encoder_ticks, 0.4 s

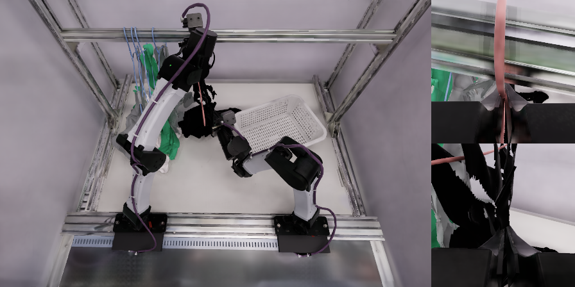R joints 51 112 47 82 27 -9, 379 29 221, 89 37 28, 39 -92 1, 4. L joints -38 121 153 -60 -44 -22, 464 92 415, 92 17 -34, 19 -98 2, 4. Camera -178 4 957, 50 2 -87, 2 -100 -1
2626,3317,2583,2986,2352,1947,4,1621,3421,3785,1371,1551,1801,4

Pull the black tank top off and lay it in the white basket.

2626,3319,2584,2977,2354,1948,0,1621,3422,3783,1380,1558,1800,0
